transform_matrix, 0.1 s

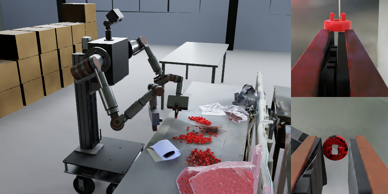R 491 -251 64, 4 8 -100, 46 -89 -6, 12. L 589 -71 87, 6 -71 -71, -100 -9 0, 1. Base. Head 0 50. Camera 954 -1799 866, -30 89 -34, 95 32 0
right matrix: 0.889 0.456 0.039 0.491 0.452 -0.888 0.084 -0.251 0.073 -0.057 -0.996 0.064; gripper: 0.012
left matrix: 0.064 -0.996 0.060 0.589 -0.703 -0.088 -0.706 -0.071 0.709 0.003 -0.706 0.087; gripper: 0.001
base: 0.000 0.000 0.000
head: 0.000 0.873

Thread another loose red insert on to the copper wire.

right matrix: 0.797 0.599 0.078 0.508 0.578 -0.793 0.192 -0.240 0.177 -0.108 -0.978 0.082; gripper: 0.000
left matrix: 0.061 -0.996 0.061 0.589 -0.702 -0.087 -0.707 -0.071 0.709 0.000 -0.705 0.087; gripper: 0.000
head: 0.000 0.872
